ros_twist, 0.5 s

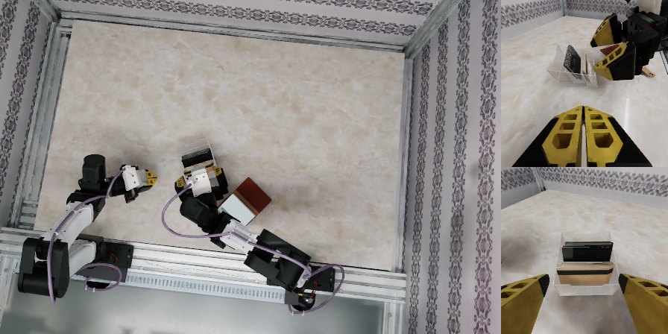R 261 30 71, 80 34 -49, 40 -92 2, 92. L 233 164 73, 35 -81 -47, -92 -40 1, 0. Camera 55 -150 1451, 18 2 -98, 11 -99 0

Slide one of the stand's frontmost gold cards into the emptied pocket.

right_twist: {linear: {x: 0.014, y: 0.015, z: -0.011}, angular: {x: 0.00, y: 0.00, z: -0.04}}
right_gripper: {position: 0.093}
left_twist: {linear: {x: 0.000, y: 0.000, z: 0.000}, angular: {x: 0.00, y: 0.00, z: 0.00}}
left_gripper: {position: 0.000}
